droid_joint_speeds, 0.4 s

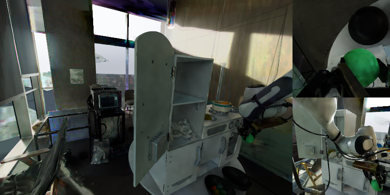R joints -18 -7 -27 -140 -25 145 -3, 355 -384 369, 4 -29 -96, 39 88 -25, 52. Camera 47 490 759, 87 -43 -23, -44 -90 3

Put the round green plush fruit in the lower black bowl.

[-0.05, 0.27, 0.00, -0.08, -0.14, 0.31, 0.31, 0.86]
